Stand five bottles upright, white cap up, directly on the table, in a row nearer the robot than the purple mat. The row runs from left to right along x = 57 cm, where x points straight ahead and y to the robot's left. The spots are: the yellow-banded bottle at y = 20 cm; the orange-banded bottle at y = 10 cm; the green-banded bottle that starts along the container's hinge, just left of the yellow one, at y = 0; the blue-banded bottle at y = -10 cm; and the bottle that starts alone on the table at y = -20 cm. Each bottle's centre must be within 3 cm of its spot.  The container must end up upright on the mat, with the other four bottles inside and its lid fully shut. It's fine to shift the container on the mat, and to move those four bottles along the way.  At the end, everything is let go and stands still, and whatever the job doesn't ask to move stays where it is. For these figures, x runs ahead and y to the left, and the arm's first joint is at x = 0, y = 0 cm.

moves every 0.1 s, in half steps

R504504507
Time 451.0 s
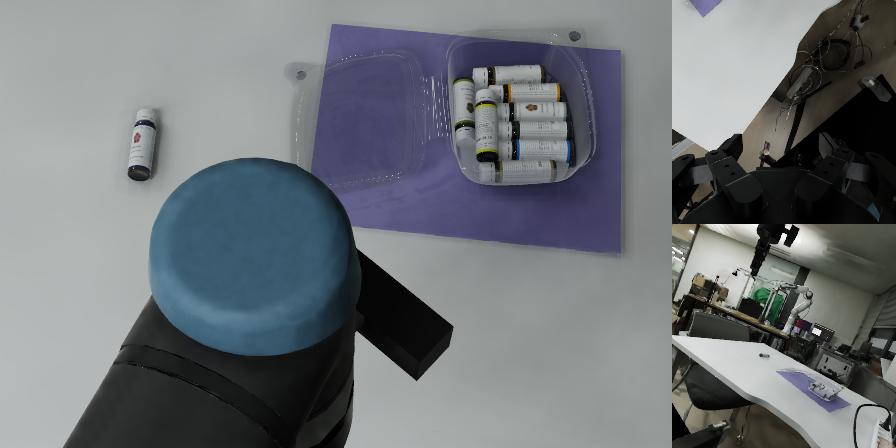C561 R491665300500600500573500432085

R508508514500496500500
R519520538498492501500
R531530558498486501500
R546546589498480501500
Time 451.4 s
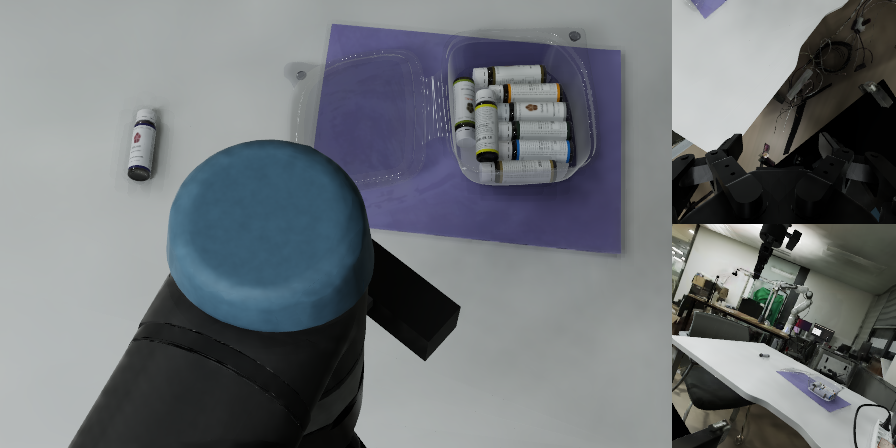C561 R493667304500600500575500434085

R560560614498476501500
R573572637496470501500
R581580651496468501500
R586584660496466501500
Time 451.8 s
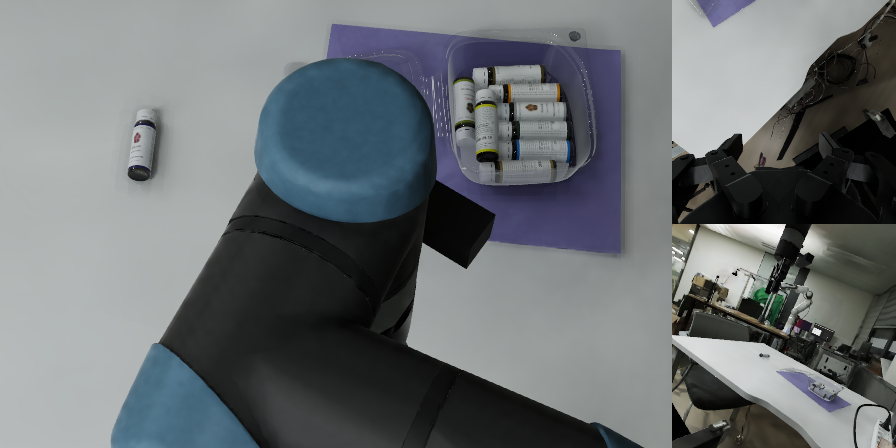C561 R501674319500600499582499443085

R589588664496464501500
R590590668496464501500
R590592668496462501500
R591592669494462502500
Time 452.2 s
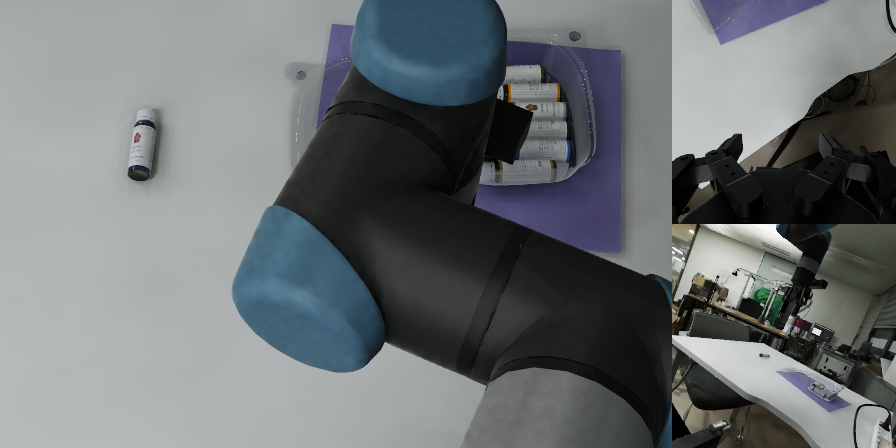C561 R510683337500600497589499454085

R590592668494462502500
R592592667494464502500
R592592667496464501500
R592592667496464501500
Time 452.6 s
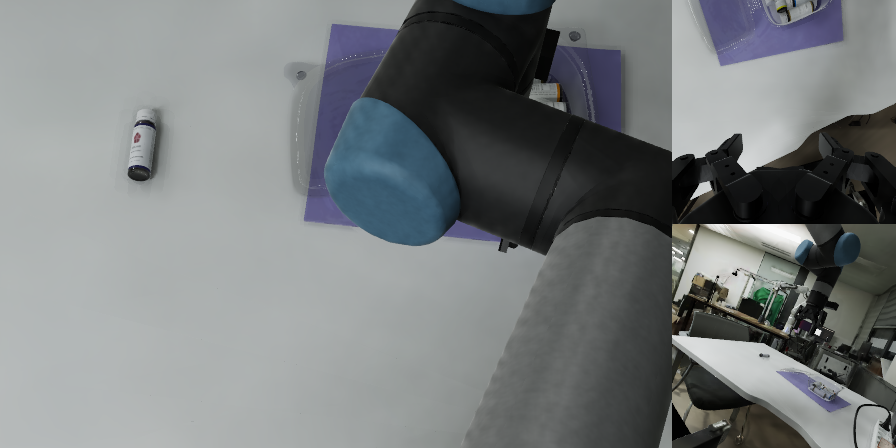C561 R521693357500600495595499469085

R593592669496464501500
R593592669496462501500
R593594669494462502500
R588592662494464502500
